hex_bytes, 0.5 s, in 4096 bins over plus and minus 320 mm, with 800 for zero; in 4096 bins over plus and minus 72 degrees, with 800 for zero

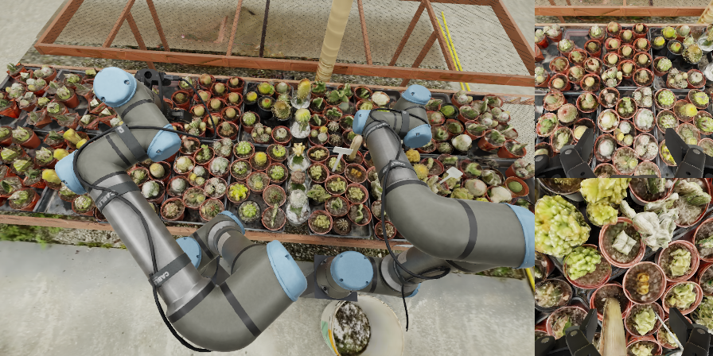R 444 879 580, -10 99 -6, -55 -10 -83, 87. L -286 634 532, 3 87 49, 100 0 -6, 88. Camera 1767, 2 89 46, 100 -2 0

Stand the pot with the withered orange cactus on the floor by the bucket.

8457B88C579680B97F00D800800800800800800000
